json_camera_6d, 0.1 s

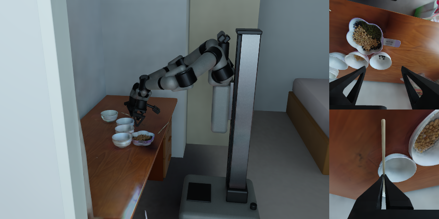R -211 35 2089, -15 86 49, -70 25 -67, 4. L -151 67 1813, -21 92 33, 2 35 -94, 88. Camera 845, 0 -94 -34
{"right": {"position": [-0.211, 0.035, 2.089], "rotation": [0.696, 0.445, -0.564, -0.702, 0.255, -0.665], "gripper": 0.004}, "left": {"position": [-0.151, 0.067, 1.813], "rotation": [0.977, 0.194, 0.091, 0.019, 0.346, -0.938], "gripper": 0.088}}

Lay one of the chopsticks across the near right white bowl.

{"right": {"position": [-0.238, 0.035, 2.071], "rotation": [0.792, 0.413, -0.451, -0.582, 0.285, -0.761], "gripper": 0.000}, "left": {"position": [-0.151, 0.067, 1.813], "rotation": [0.977, 0.194, 0.091, 0.018, 0.346, -0.938], "gripper": 0.090}}
